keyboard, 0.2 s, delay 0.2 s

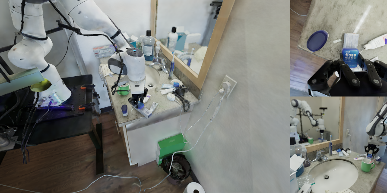R -33 606 565, 2 100 4, 68 -4 74, 42. Camera 658, 0 69 72, 100 -1 0

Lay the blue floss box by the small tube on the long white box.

> x40
